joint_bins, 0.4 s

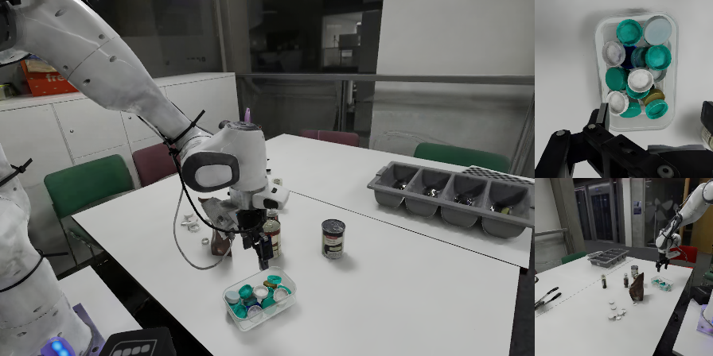R joints -16 4 -14 -142 3 146 -12, 413 -234 153, 0 0 -100, 32 95 0, 88. Camera 30 -659 636, 66 63 -42, 67 -74 -6

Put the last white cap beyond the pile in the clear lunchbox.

128 128 128 128 128 128 128 254
